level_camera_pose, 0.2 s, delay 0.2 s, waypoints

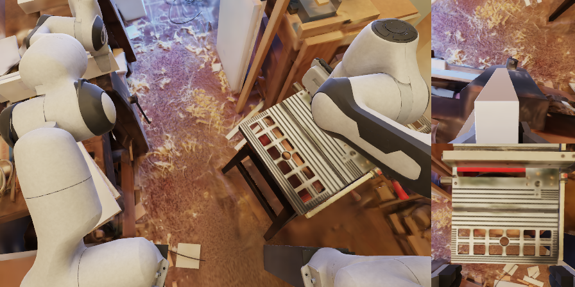R 288 586 318, 1 100 -1, 52 -1 -86, 77. L -458 801 684, -18 98 -3, 40 5 -92, 15. Camera 852, 0 93 37, 100 0 0
R572647329501600499552499414077 L386700421482598497540505408015

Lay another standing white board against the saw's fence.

R572647330500600499551499414078 L386675414472596495541507409000
